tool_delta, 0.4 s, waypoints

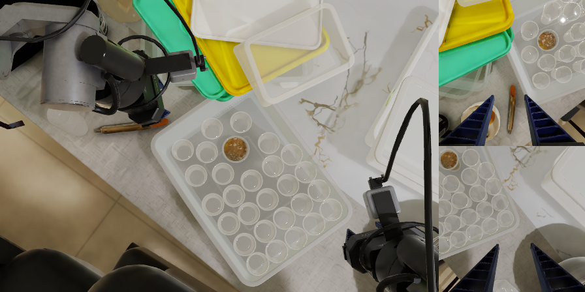R 251 814 -6, -9 93 36, 97 -1 25, 50. L -101 816 225, 35 93 8, 22 0 -97, 49. Camera 965, 0 99 17, 100 0 0

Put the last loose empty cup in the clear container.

R500500500500500500499 L492495496499499503501
